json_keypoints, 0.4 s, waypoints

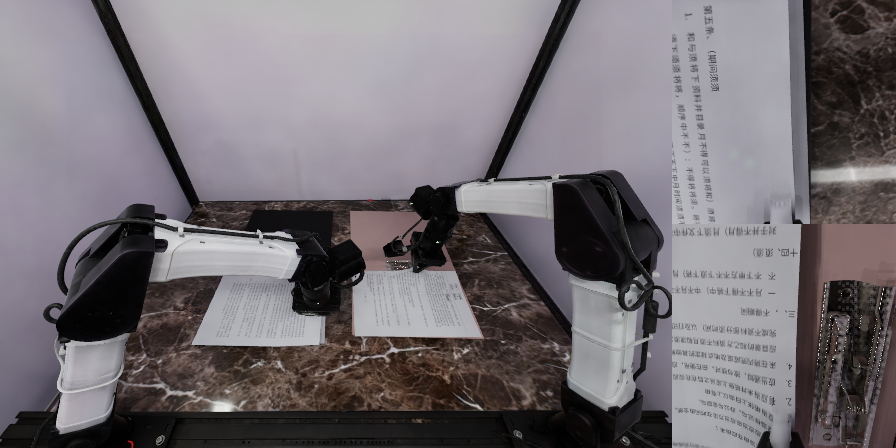R 365 -221 38, 0 17 -99, 100 -1 0, 8. L 243 47 34, 24 1 -97, -2 -100 -2, 8. Camera -87 1 582, 76 0 -64, 0 -100 -1
{"right": {"points": [365.0, -241.4, 156.4, 350.5, -220.8, 38.2, 378.8, -221.2, 38.0]}, "left": {"points": [214.4, 45.3, 150.0, 242.9, 32.4, 33.3, 243.5, 60.7, 33.7]}}

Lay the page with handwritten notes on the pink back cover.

{"right": {"points": [364.8, -240.6, 156.5, 354.7, -220.9, 38.1, 374.7, -221.2, 38.0]}, "left": {"points": [214.1, 45.0, 152.9, 243.5, 35.9, 36.4, 244.0, 55.9, 36.7]}}
